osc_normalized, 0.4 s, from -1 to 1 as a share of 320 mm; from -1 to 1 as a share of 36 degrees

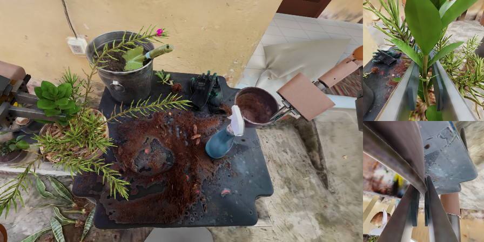R 532 -317 159, -21 54 -82, -77 -60 -20, 5. L 455 287 346, -7 -93 -35, -100 7 1, 15. Camera 269 117 605, 51 -17 -84, -12 -99 12

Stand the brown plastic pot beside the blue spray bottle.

[-0.017, 0.033, -0.103, 0.099, 0.084, 0.191, 1.00, 0.000, 0.000, 0.000, 0.000, 0.000, 0.000, 0.67]
